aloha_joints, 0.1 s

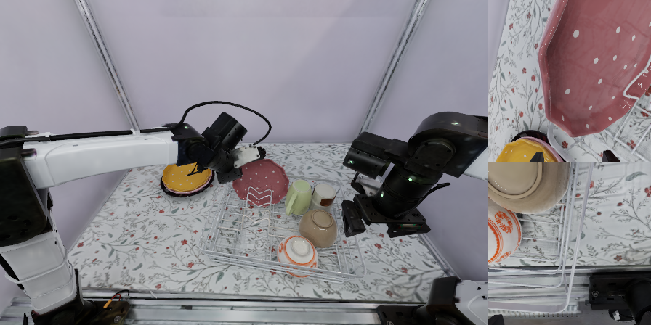R joints 46 74 72 -89 -1 46, 131 -262 190, -1 -1 -100, -1 -100 1, 94. L joints -51 108 91 -37 -18 31, 347 49 185, 60 -26 -76, -79 -31 -53, 40. Camera -93 8 579, 77 2 -64, 2 -100 -1
[-0.896, 1.877, 1.595, -0.645, -0.306, 0.544, 0.42, 0.799, 1.292, 1.254, -1.547, -0.010, 0.802, 1.00]

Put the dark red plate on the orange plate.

[-0.916, 1.869, 1.636, -0.593, -0.315, 0.567, 0.43, 0.799, 1.292, 1.254, -1.547, -0.010, 0.802, 1.00]
